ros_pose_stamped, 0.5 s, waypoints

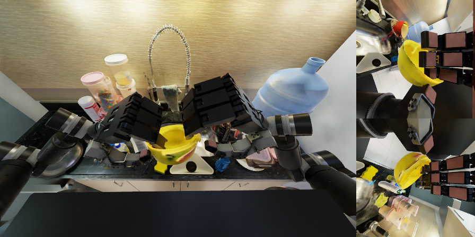R 269 -50 469, -83 55 -8, 48 79 38, 44, tips -22 92 161, -33 137 165, -36 158 140, -32 177 114. L 262 55 426, -85 -50 -17, -42 84 -33, 0, tips -12 -101 155, -26 -111 131, -26 -106 87, -25 -124 62. Base. Camera 110 2 724, 67 -1 -74, -1 -100 0
right_pose: {position: {x: 0.2691, y: -0.0498, z: 0.4695}, orientation: {x: -0.070, y: -0.733, z: -0.317, w: 0.598}}
right_gripper: {position: 0.0442}
right_thumb: {thumb_x: -0.0223, thumb_y: 0.0920, thumb_z: 0.1611}
right_index: {index_x: -0.0333, index_y: 0.1373, index_z: 0.1651}
right_middle: {middle_x: -0.0355, middle_y: 0.1578, middle_z: 0.1402}
right_ring: {ring_x: -0.0319, ring_y: 0.1770, ring_z: 0.1137}
left_pose: {position: {x: 0.2618, y: 0.0554, z: 0.4261}, orientation: {x: 0.070, y: -0.761, z: 0.272, w: 0.585}}
left_gripper: {position: 0.0000}
left_thumb: {thumb_x: -0.0117, thumb_y: -0.1012, thumb_z: 0.1550}
left_index: {index_x: -0.0263, index_y: -0.1105, index_z: 0.1310}
left_middle: {middle_x: -0.0257, middle_y: -0.1056, middle_z: 0.0870}
left_ring: {ring_x: -0.0247, ring_y: -0.1237, ring_z: 0.0623}
base: {forward: 0.0000, left: 0.0000, turn_left: 0.000}

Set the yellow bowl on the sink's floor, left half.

right_pose: {position: {x: 0.2802, y: -0.0755, z: 0.5144}, orientation: {x: -0.069, y: -0.731, z: -0.315, w: 0.601}}
right_gripper: {position: 0.0440}
right_thumb: {thumb_x: -0.0225, thumb_y: 0.0920, thumb_z: 0.1610}
left_thumb: {thumb_x: -0.0118, thumb_y: -0.1012, thumb_z: 0.1551}
left_index: {index_x: -0.0266, index_y: -0.1108, index_z: 0.1312}
left_middle: {middle_x: -0.0249, middle_y: -0.1054, middle_z: 0.0868}
left_ring: {ring_x: -0.0244, ring_y: -0.1235, ring_z: 0.0621}
